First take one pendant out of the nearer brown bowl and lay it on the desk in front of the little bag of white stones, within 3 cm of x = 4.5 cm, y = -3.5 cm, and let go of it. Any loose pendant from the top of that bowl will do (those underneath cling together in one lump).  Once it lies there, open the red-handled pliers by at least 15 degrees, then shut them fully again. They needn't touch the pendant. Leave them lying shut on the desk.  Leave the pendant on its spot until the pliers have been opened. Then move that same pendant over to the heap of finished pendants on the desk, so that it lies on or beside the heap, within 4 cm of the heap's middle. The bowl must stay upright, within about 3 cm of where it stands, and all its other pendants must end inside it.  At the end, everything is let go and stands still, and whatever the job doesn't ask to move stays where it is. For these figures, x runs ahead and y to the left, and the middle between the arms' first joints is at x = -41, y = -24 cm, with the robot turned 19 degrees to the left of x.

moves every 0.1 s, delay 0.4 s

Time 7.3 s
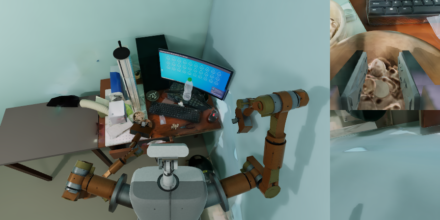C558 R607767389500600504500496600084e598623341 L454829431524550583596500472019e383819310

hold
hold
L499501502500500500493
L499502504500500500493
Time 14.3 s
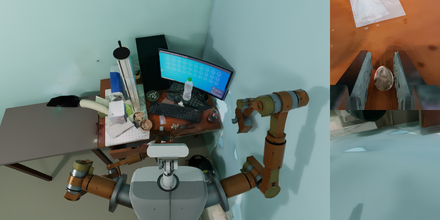C558 R607767389500600504500496600084e598623341 L485841423512564576599498485013e401813334

R500500501500500500460 L500495500
R500500500500500500460 L500495500
R500500500500500500460 L500496500
R500500500500500500467 L500498500e496496511
R500500500500500500485 L500499500492500501507e503492519
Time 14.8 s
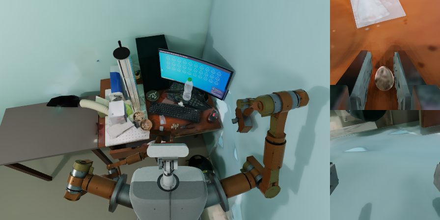C558 R607767389500600504500496600056e598623341 L485840423512564576599498485013e401813335

L499497500486500503507
L501495501490500501500
L501497500491500501500
L500498499488500502500
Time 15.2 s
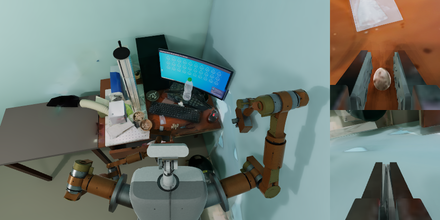C558 R607767389500600504500496600000e598623341 L485839422512566574599498485016e401812337

Re494500501 L501497501489499501500e507487523
Re493500501 L501497501489499501500e505486525
L499497501488500502500
L501496500488500501500
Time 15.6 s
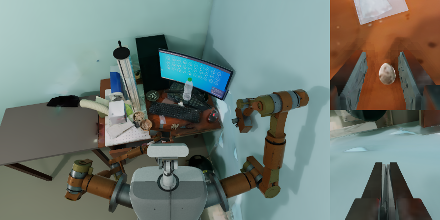C558 R607767389500600504500496600000e598623341 L485838422510578562599499486020e405809344

L502496500488500501500
L501497500488500501500e507484523
L501497500488500501500e504483524
L499496502488500502500
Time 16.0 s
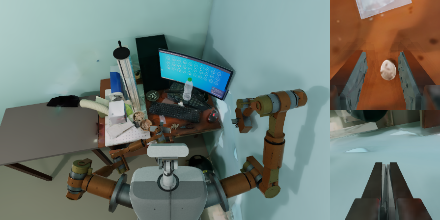C558 R607767389500600504500496600000e597624341 L485838422507588547599499486020e409804352

L500496501488500502500
L501496500489500501500
L501498500494500501500
Le498494507
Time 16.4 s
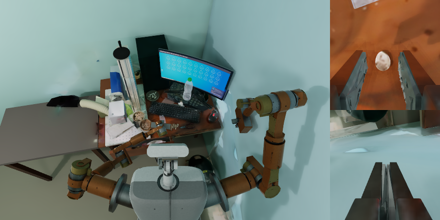C558 R607767389500600504500496600000e597624341 L485837421506595530599498487020e413798360

Le496497505
hold
hold
hold
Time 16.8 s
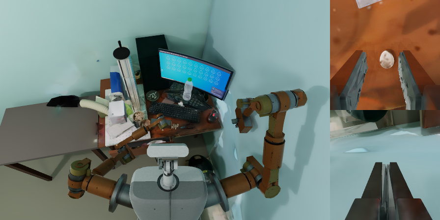C558 R607767389500600504500496600000e597624341 L485836421504598518599499487020e417793365

hold
hold
R497502505500499499500e498502505
R489510517499497498500e492510520
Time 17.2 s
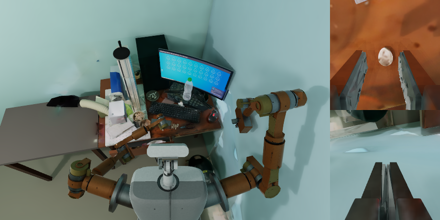C558 R607767389500600504500496600000e596624342 L485836421503598518599499486020e416792366

R477523533497493496500e485521539
R464537545497491495500e479534555
R451551551497489496500e475547563
R440563552497489497500e474559566
R431573548498491499500e474570564
R426581538498494501500e476578559
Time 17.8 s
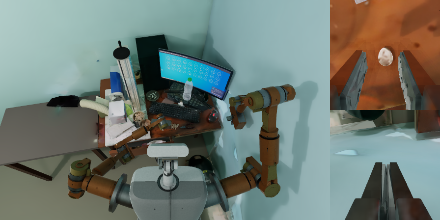C558 R600773400504600502494498600000e592631353 L485836421503598518599499486020e416792366

R427581528499497503500e479581549
R433576519500499504500e483578538
R446564511500501503500e488568527
R461549506500502503500e492553517
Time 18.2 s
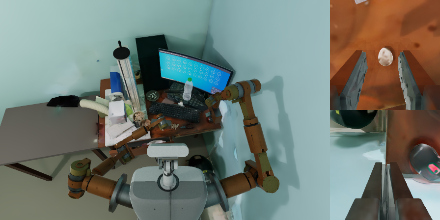C558 R573801422507600500481501598000e582655379 L485836421503598518599499486020e416792366

R477530502e495533509
R492511500e499512503
R499502500
hold
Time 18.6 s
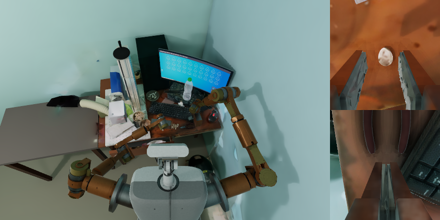C558 R547830430502600501481500598000e575684394 L485836421503598518599499486020e416792366

hold
hold
R500506499
R500512497
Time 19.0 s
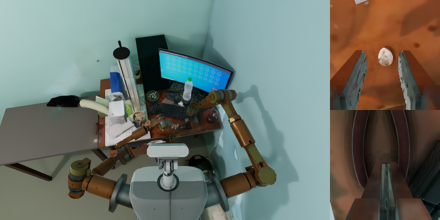C558 R543835430501600500481500598000e574692396 L485836421503598518599499486020e416792366

R500513496
R500511498
R500510500
R500508500
R500506499
R500503500
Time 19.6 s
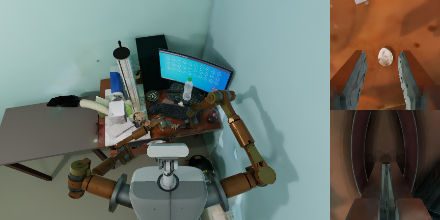C558 R543839429501600500481500598000e573694396 L485836421503598518599499486020e416792366

hold
R500500498500499500514
R501500495500499500509
R501499496500500500509
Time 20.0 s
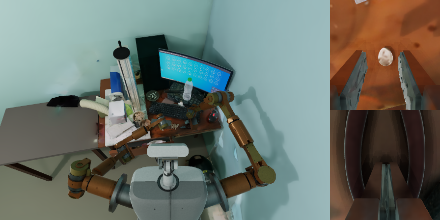C558 R543842429501600500481500598000e573697397 L485836421503598518599499486020e416792366

R501499496500500500508
R500500497500500500512
R500500497500500500509
R500499498
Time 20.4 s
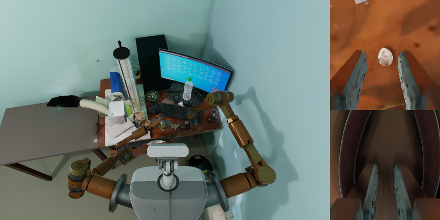C558 R543842428501600500481500598012e572697397 L485836421503598518599499486020e416792366

hold
R500495500
R500491500
R496490500500504500500
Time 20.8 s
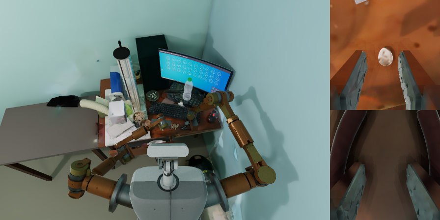C558 R543842427501600500481500598026e572696396 L485836421503598518599499486020e416792366

R492489500500508500500
R494492500500505500500
R496496500500503500540
R497499499500503500540
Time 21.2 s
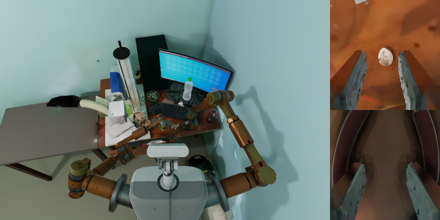C558 R543839427501600501481500598026e572694396 L485836421503598518599499486020e416792366

R497499499500503500534
R498499500500502500514
R498499500500502500500
R497499500500503500500
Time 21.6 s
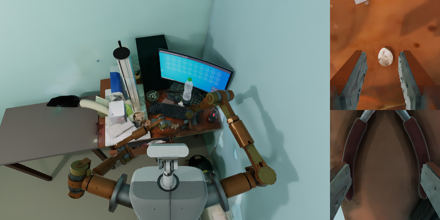C558 R541837427501600500489500599056e571692395 L485836421503598518599499486020e416792366

R497499500
R498499500500502500500
R498499499500503500500
R498499499
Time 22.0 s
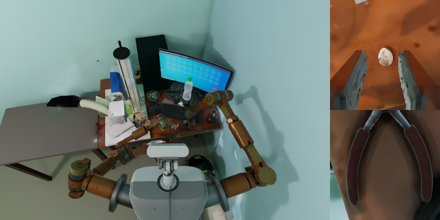C558 R540837426501600500493500600080e570691395 L485836421503598518599499486020e416792366

R498499500500502500500
R498499500500503500500
R498499500500503500500e491497496
R498499500e491497496
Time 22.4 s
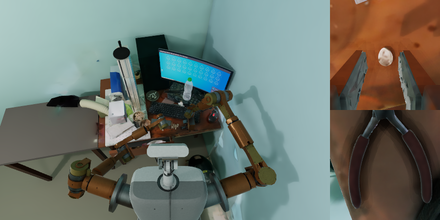C558 R539836426501600500496500600080e568691394 L485836421503598518599499486020e416792366

hold
hold
hold
hold
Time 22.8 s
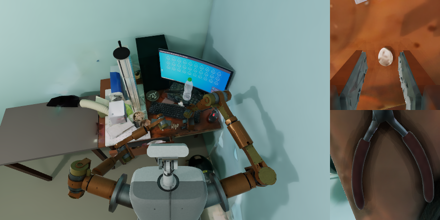C558 R538836426501600500500500600080e567691393 L485836421503598518599499486020e416792366

R498505501500493500495
R495511501500486500495
R496509500500490500500
R499508500500497500500
R500510500
R500508500
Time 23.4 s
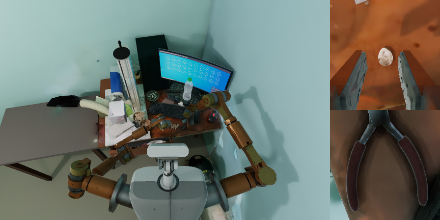C558 R538837427501600500493500600076e566692393 L485836421503598518599499486020e416792366

R500506500
R500503500500500500462
R500501500500500500462e505502502
R500500500500500500482e505501502
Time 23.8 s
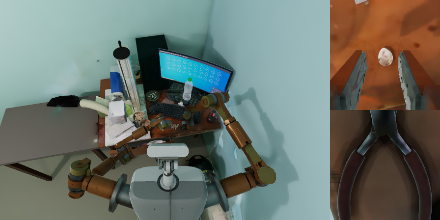C558 R537841426501600500487500599075e566695394 L485836421503598518599499486020e416792366

R499500499500500500494
R500500500500500500494
R500500500500500500494
R500500500500500500514
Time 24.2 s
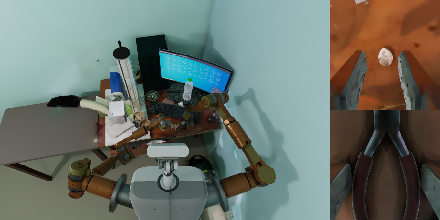C558 R536842427501600501486500599044e566697395 L485836421503598518599499486020e416792366

R500500500500500500513
hold
hold
hold
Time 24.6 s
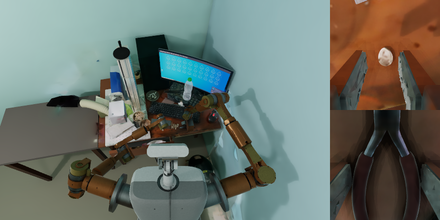C558 R536842427501600501486500599048e566697395 L485836421503598518599499486020e416792366

hold
R500494500
R500489500
R503488500
R506488501
R508488502
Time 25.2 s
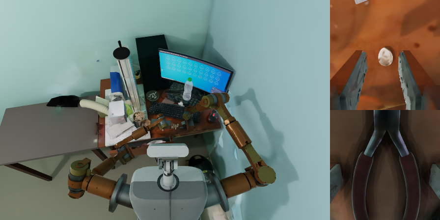C558 R536841427501600501486500599057e566696395 L485836421503598518599499486020e416792366

R506490501
R506493501
R506495501
R507496501
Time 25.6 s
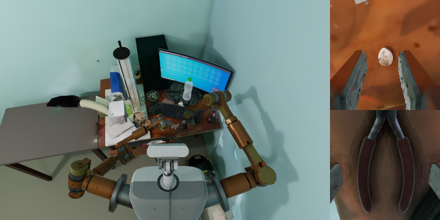C558 R538837427501600501486499599057e568692394 L485836421503598518599499486020e416792366

R506497501
R505497501
R505497501
R504498501
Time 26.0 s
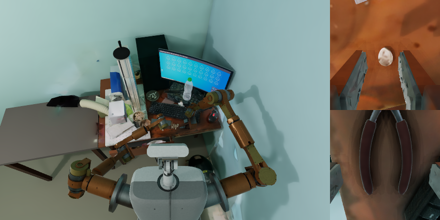C558 R541834427501600501487500599057e570689394 L485836421503598518599499486020e416792366

R504498500
R504498500
R503498501
R503498501
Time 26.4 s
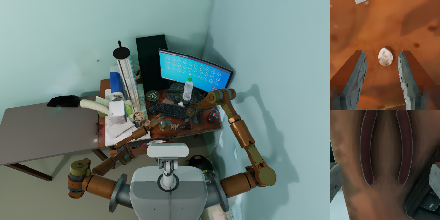C558 R543833428501600500487500599057e572688394 L485836421503598518599499486020e416792366

R503499500
R502499500
R502499500
R502499500
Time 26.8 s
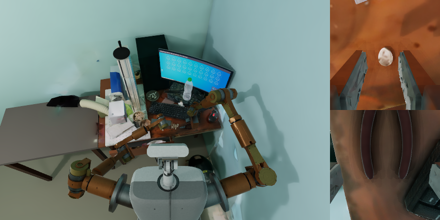C558 R544832428501600500487500599057e573687394 L485836421503598518599499486020e416792366

R502499500
R502498501
R502499501
R502499501
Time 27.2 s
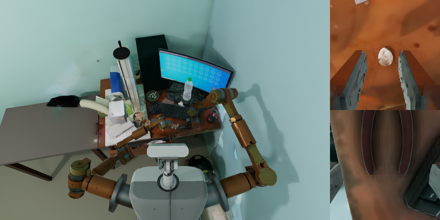C558 R545831428501600500487500599057e574687394 L485836421503598518599499486020e416792366

R502499500
R502499500
R502499500
hold
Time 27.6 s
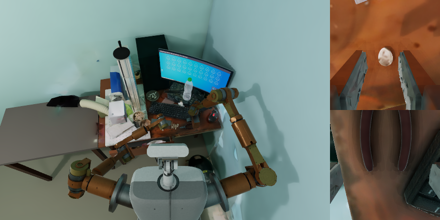C558 R546831428501600500487500599057e575686394 L485836421503598518599499486020e416792366

hold
hold
hold
hold
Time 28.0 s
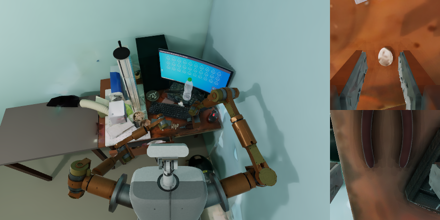C558 R547831428501600500487500599057e575686394 L485836421503598518599499486020e416792366

R505499497 L501501500
R511499494 L501503500
R512499493 L501504500
R510498494 L500504500e493497506
R509498494 L501504501e492496507
R509499495 L499503502
R507500496 L500502501
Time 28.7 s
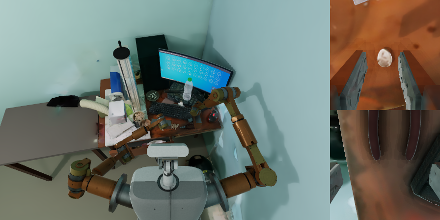C558 R550830426501600500486500599057e576684394 L485837421503598518599499486020e416792366

R506500496 L500503500
R506499496 L500503500
R506499497 L500502500e494496506
R505499497 L500502499e493495507
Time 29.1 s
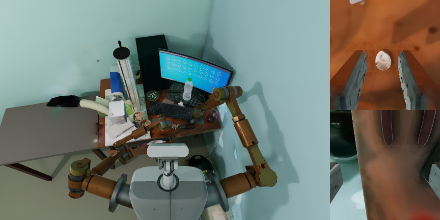C558 R553830424501600500486500599057e578682394 L486838421503598518599499486020e414791367

R505500497 L499501501
R504500497 L500501501
R504500498 L501502500
R504499498
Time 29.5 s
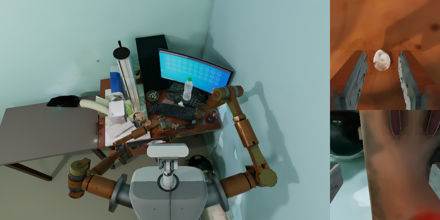C558 R556830422501600500486500599057e579681394 L485840421503598517599499486020e413791368

R503499498 L500501500e495497505
R503500498 L500501500e494496506
R503500498
R502500499 L500501501
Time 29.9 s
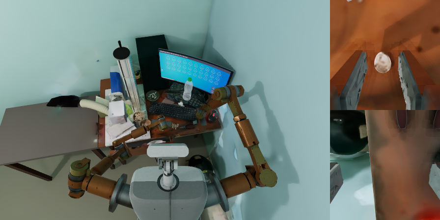C558 R558830421501600500486500599057e579680393 L486840421503598518599499486020e412790369

R502500499 L500502500
R502500499
R502500499
R502499499 Le495496505
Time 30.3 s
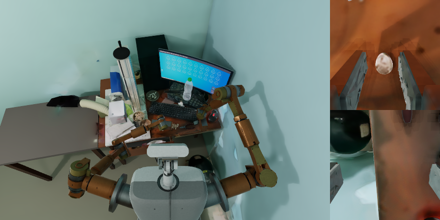C558 R559829420501600500486500599057e579679393 L485840421503598518599499487020e412790370

R502500498 L500501500e494496505
R502500499 L499501501
R502500499
R502500499 L500502499
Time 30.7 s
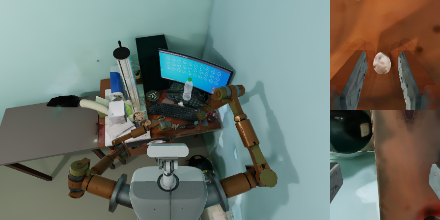C558 R560829420501600500486500599057e580679393 L486841421503598518599499486020e411789370

R502500499
R501500499
hold
Le496497504
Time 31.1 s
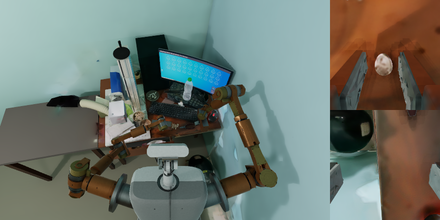C558 R560829419501600500486500599057e580679393 L485841421503598518599499486020e411789371

Le496497504
hold
hold
hold
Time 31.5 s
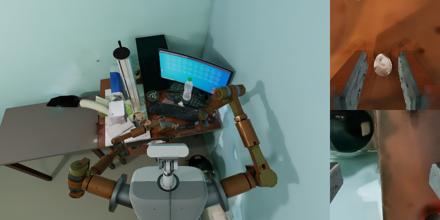C558 R561829419501600500486500599057e580679393 L485841421503598518599499486020e410788371

L500502500
L500504501
L500503501
L500503500
L500504500
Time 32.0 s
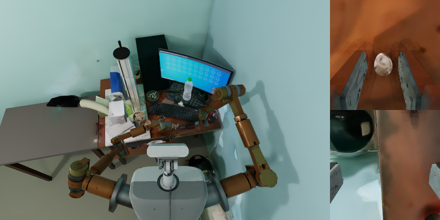C558 R561829419501600500487500599057e580679393 L485841421503598518599499486020e410788372

L500503499
hold
L500500500500500500489
L500500500500500500489e497497504
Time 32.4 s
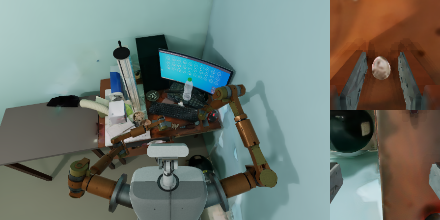C558 R561829419501600500487500599057e580679393 L486842422504598518599499487020e410788372

Le497497504
hold
hold
hold
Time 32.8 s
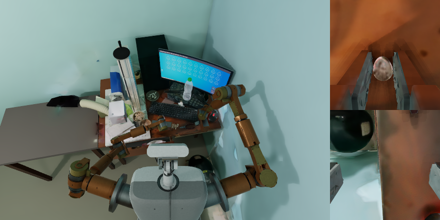C558 R561829419501600500487500599057e580679393 L486843421503598518599499486012e410788372

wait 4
L500496500
L500491500
L506486503502494500500
L512482506504487500500
L519486507504486500500
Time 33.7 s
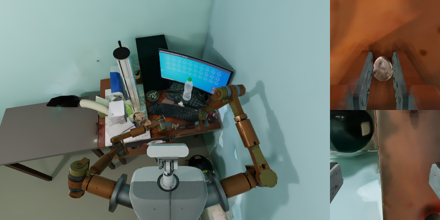C558 R561829419501600500487500599057e580679393 L486843421503598518599499486012e409787373

L522491509504486501500
L523494509504486501500
L525495509504486500500
L522497508504487500500e526482503
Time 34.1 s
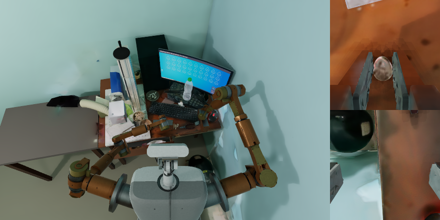C558 R561829419501600500487500599057e580679393 L488838423501598521600499499012e414785373

L519498507504489501500e523481504
L514498506503491501500
L508498503501496500500
L507500502501497500500
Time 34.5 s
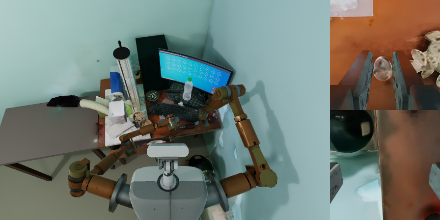C558 R561829419501600500487500599057e580679393 L498835427495596526598499521011e426780373

L500500500500500500500
L500500500500500500500
L502501500
hold
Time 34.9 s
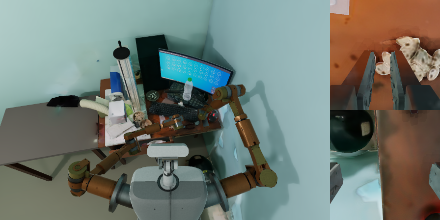C558 R561829419501600500487500599057e580679393 L503835429491596528595499532009e434775373

hold
hold
hold
L500500499500501500500e499502499
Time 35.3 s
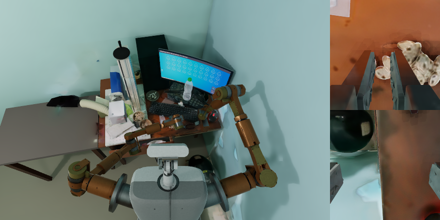C558 R561829419501600500487500599057e580679393 L503836429491595528594500533009e434775373

L500500494501505500500e496508496
L498499488502509501500e491517491
L496499483503511501500e488524486
L493495480505513501500e485530481
L488490479506514501500e481533477
L482486479507512500500e479535473
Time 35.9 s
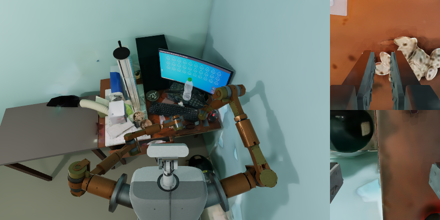C558 R561829419501600500487500599057e580679393 L504835427492595530596499528009e433777372

L473483480508509499500e477536468
L464479481509507499500e476535465
L455477483509504500500e476532464
L450478484508501500500e478528464
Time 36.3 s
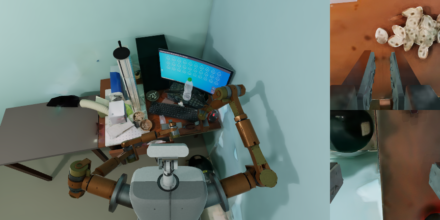C558 R561829419501600500487500599057e580679393 L500831419498592539600499508009e427789363

L446479485507498500500e479525465
L447481486506496500500e482519469
L451485487504496501500e485515473
L463490489502497501500e489510480
